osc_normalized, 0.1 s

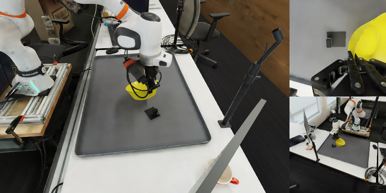R 629 -205 139, 1 -1 -100, -43 90 -1, 4. Camera 561 -776 674, 5 70 -71, 100 -8 0

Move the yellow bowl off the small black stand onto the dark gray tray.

[-0.028, 0.069, -0.051, 0.094, 0.045, -0.001, 1.00]
